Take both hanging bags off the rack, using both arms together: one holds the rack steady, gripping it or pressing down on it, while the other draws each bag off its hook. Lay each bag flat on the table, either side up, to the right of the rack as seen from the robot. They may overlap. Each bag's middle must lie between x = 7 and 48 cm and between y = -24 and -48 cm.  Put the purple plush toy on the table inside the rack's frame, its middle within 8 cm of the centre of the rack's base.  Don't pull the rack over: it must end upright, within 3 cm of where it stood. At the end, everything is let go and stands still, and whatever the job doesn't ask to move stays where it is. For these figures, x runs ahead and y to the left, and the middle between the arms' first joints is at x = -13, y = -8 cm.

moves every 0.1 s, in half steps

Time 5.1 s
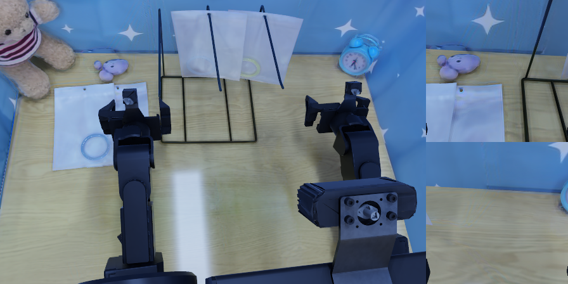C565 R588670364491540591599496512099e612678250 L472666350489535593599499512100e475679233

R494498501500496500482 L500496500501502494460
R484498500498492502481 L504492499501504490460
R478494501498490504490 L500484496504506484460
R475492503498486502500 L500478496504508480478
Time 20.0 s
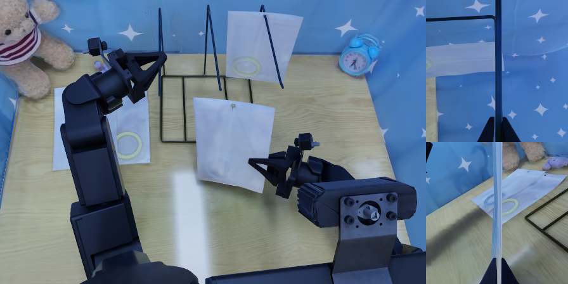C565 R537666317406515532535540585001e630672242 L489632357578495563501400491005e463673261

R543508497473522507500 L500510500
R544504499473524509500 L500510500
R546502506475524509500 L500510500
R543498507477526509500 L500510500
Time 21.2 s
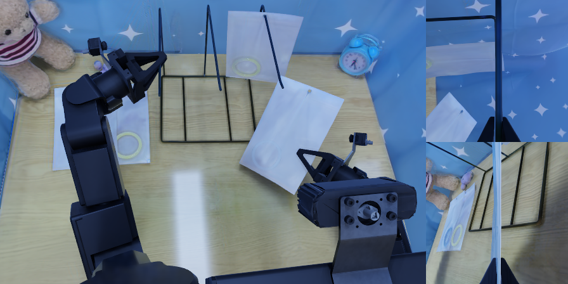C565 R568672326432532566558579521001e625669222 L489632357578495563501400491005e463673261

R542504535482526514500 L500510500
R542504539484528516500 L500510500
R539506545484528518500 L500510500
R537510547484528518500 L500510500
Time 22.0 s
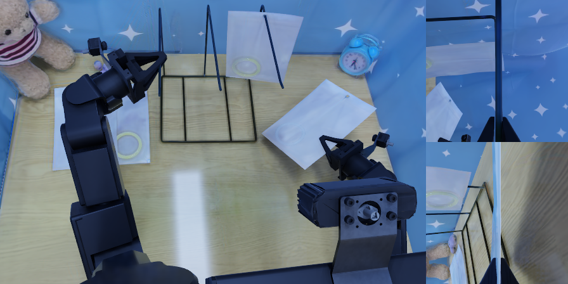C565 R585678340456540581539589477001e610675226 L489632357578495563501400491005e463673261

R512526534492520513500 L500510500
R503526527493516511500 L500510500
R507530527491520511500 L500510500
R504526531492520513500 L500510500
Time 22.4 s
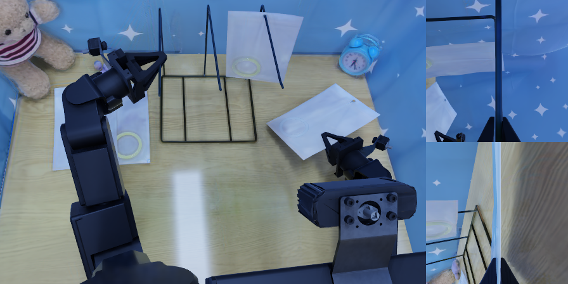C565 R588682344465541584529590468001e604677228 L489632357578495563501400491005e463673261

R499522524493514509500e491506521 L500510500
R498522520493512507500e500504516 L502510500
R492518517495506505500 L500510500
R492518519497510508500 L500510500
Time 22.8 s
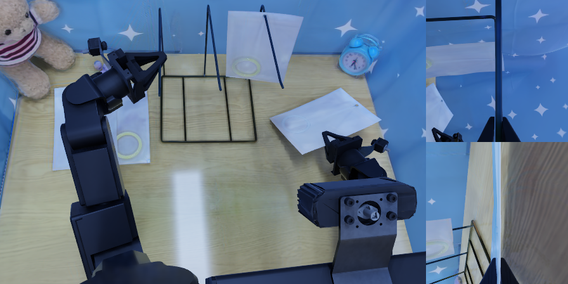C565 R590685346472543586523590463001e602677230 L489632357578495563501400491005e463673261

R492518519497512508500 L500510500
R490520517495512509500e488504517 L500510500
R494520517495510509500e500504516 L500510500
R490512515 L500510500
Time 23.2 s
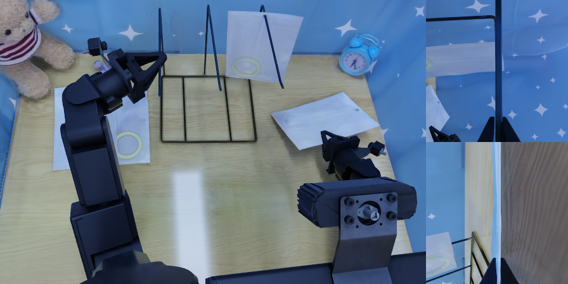C565 R591688347478544587515590459001e600678231 L489632357578495563501400491005e463673261

R490508513 L500510500
R491506511 L500510500
R491506511 L500510500
R491506511 L500510500
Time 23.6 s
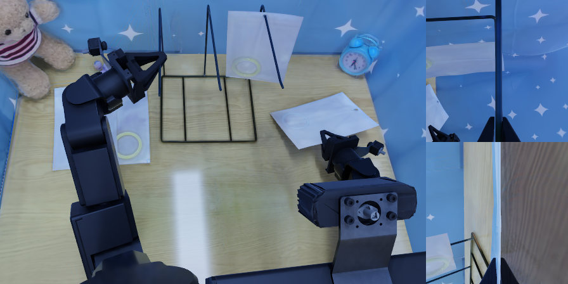C565 R590688348477544587515590459001e600678232 L489632357578495563501400491005e463673261

R491504507 L500510500
R496502503 L500510500
R498502502 L500510500
L500510500
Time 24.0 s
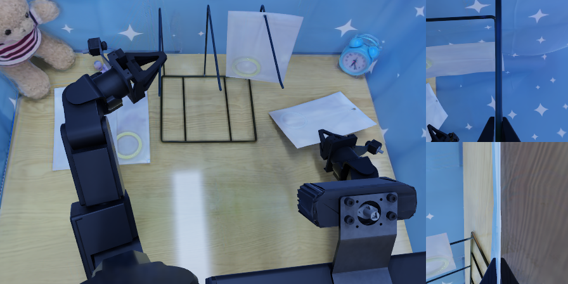C565 R590689349477544587515590459001e600678232 L489632357578495563501400491005e463673261

L500510500
L500510500
L500510500
L500510500
R498500500500500500540 L500510500
R498500500500500500540 L500510500
R500500500500500500537 L500510500
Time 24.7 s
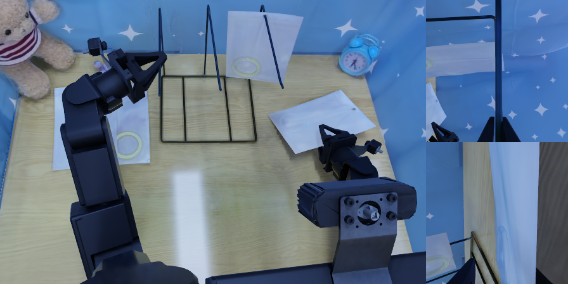C565 R589689349477544587515590459038e600678232 L489632357578495563501400491005e463673261

R500500500500500500518 L500510500
R500500500500500500507 L500510500
L500510500
L500510500
L502510500
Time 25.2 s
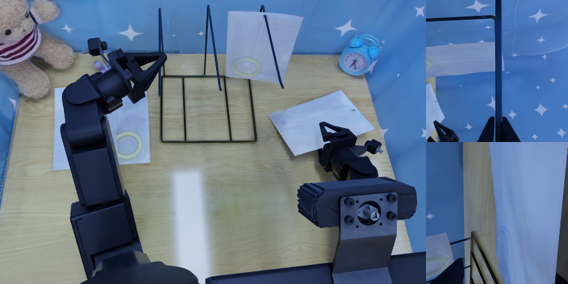C565 R589688349477544587515590459049e600678232 L489632357578495563501400491005e463673261

R503500492500500500531 L500510500
R504500484500500500531 L500510500
R510500465498500498518 L500510500
R514500449494500497500e526486453 L500510500
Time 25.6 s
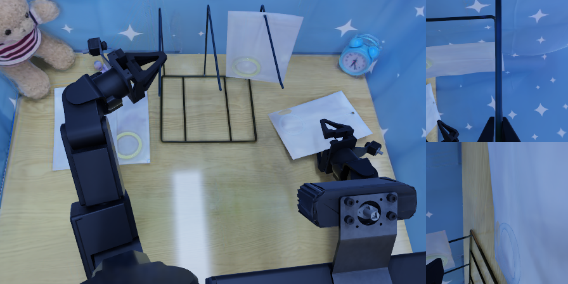C565 R589689346476545586514589457079e600678230 L489632357578495563501400491005e463673261

R517494440494502497500e531482445 L500510500
R518486450497500494500 L502510500
R511484459 L500510500
R508486467 L500510500
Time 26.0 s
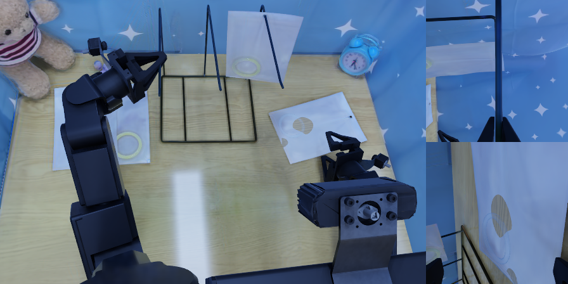C565 R592689338478548585515588454079e604675223 L489632357578495563501400491005e463673261

R510492469498500498500 L500510500
R509492473e523488477 L500510500
R511490475e525488477 L500510500
R511492475499498496500 L500510500
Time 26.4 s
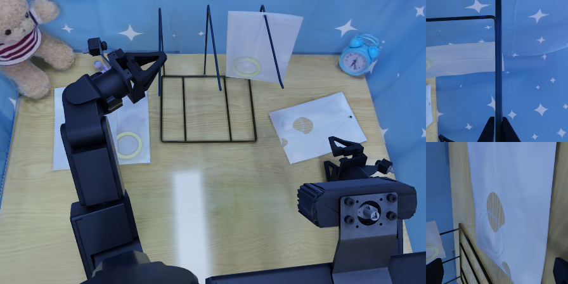C565 R593689335478549584515587453079e606674220 L489632357578495563501400491005e463673261

R505494474 L500510500
R505488478 L500510500
R507492479 L502510500
R506492487 L500510500
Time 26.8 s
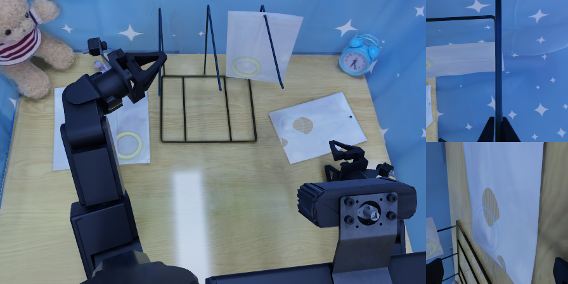C565 R593689332478550584516587453079e607673217 L489632357578495563501400491005e463673261

R505492491 L500510500
R505492491 L500510500
R505492491 L500510500
R505492491 L500510500
R505494495 L500510500
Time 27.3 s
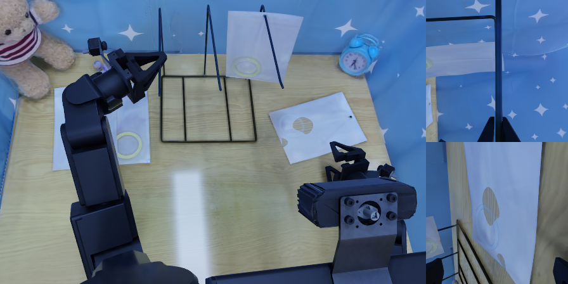C565 R594688331478550584516587453079e607672217 L489632357578495563501400491005e463673261

R504496499 L500510500
R502496498 L500510500
L500510500
L500510500
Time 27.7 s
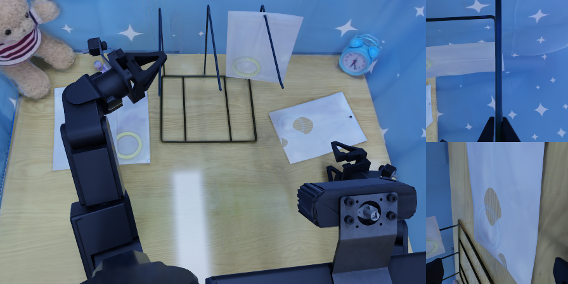C565 R594687331478549584516587453079e608672216 L489632357578495563501400491005e463673261

L500510500
L500510500
L500510500
R499488506506490499500 L500510500
R497474510514480498500 L500510500
R502472514521476494500 L500510500
R500478514521476496500 L500510500
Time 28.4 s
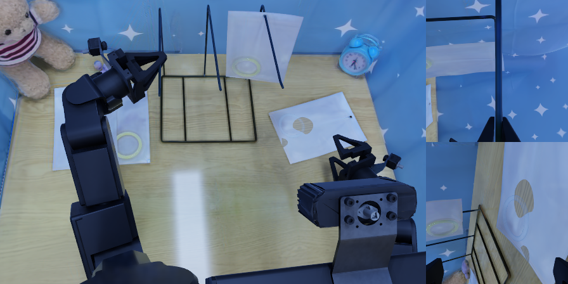C565 R592679334465537586523592470079e614671217 L489632357578495563501400491005e463673261

R500492518518476498500 L500510500
R501496522520476498500 L500510500
R501500528520476498500 L500510500
R498498532522478499500 L500510500
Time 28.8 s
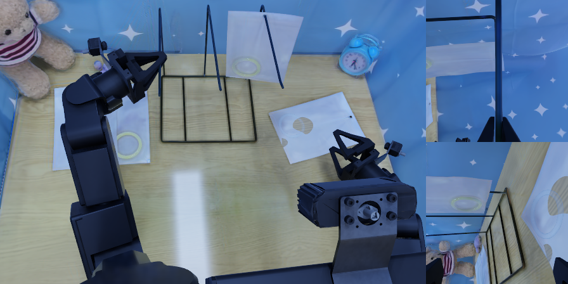C565 R590674336449521583528596493079e622669220 L489632357578495563501400491005e463673261

R495494540524478499500 L500510500
R491494541524478499500 L500510500
R489498543526480499500 L500510500
R485500542526480499500 L500510500
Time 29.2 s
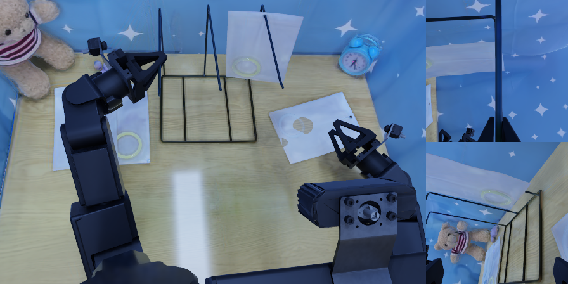C565 R588668342435503576528594520079e627670229 L489632357578495563501400491005e463673261

R483504542525482495500 L500510500
R482502544527484493500 L500510500
R480502546529484491500 L500510500
R480506548527486491500 L500510500
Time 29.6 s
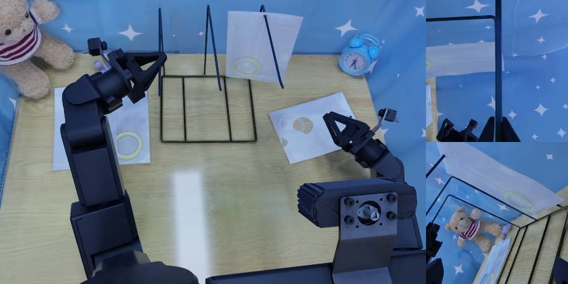C565 R583664348426489566528584546079e628672241 L489632357578495563501400491005e463673261

R482504548528488489500 L500510500
R480502548528488487500 L500510500
R480502550528490485500 L500510500
R482500550528492483500 L500510500
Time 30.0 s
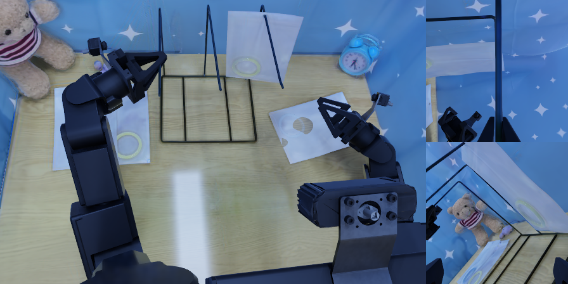C565 R579662355419482555531566568079e628673254 L489632357578495563501400491005e463673261

R482498550528496481500 L500510500
R482496550529498479500 L500510500
R482492550526498481500 L500510500
R484492552525500479500 L500510500
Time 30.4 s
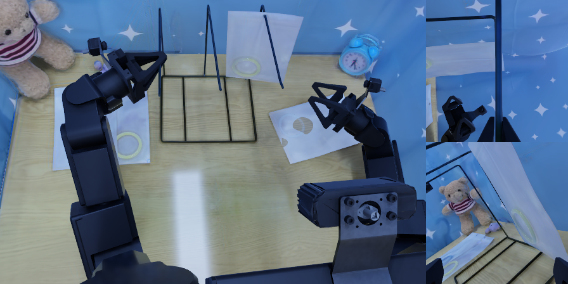C565 R574661362414486548539543582079e626672266 L489632357578495563501400491005e463673261

R484488552525502479500 L500510500
R480486550527504479500 L500510500
R474486547525504479500 L500510500
R472482547523504479500 L500510500
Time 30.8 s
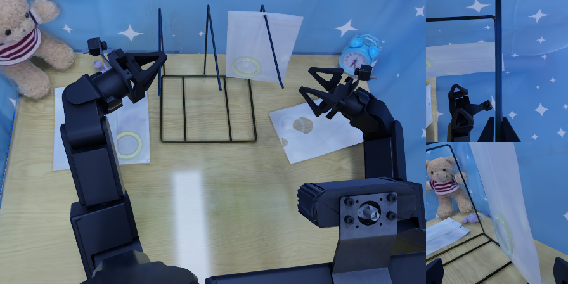C565 R570660370412495548546518587079e622672275 L489632357578495563501400491005e463673261

R464484544523504475500 L500510500
R461480542525504477500 L500510500
R454476533517498490500 L500510500
R450474528508494501500 L502510500
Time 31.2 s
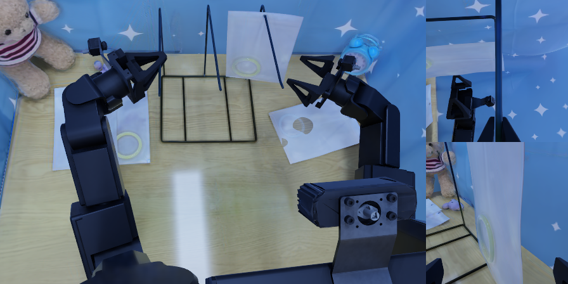C565 R564659376413501549549500587079e616672282 L489632357578495563501400491005e463673261

R452484528502492502500 L500510500
R453500524498492502500 L500510500
R459506521498492502500 L500510500
R464504518498494502500 L500510500
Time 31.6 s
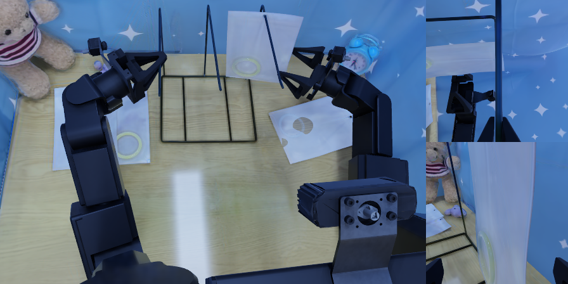C565 R558658380411501545545499589079e614670287 L489632357578495563501400491005e463673261

R474500515 L500510500
R475498505498496502495 L500510500
R475500503498496502495 L500510500
R472500501498498502492 L500510500
